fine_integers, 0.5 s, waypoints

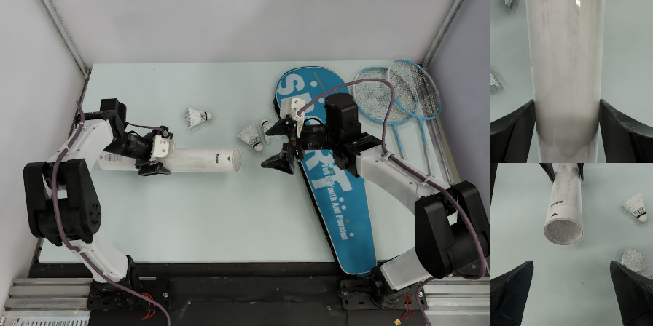R 304 -33 197, 14 96 -24, 99 -14 2, 85. L 330 226 102, 12 -75 -65, -96 8 -27, 63. Camera -183 3 947, 51 2 -86, 0 -100 -2
30411,-3333,19698,-14909,-13197,-11974,8477,33047,22557,10180,15939,-19657,10085,6343

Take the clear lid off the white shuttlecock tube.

29208,-2537,16698,-15202,-12964,-11476,8390,32648,22356,9980,15879,-19191,9902,4842
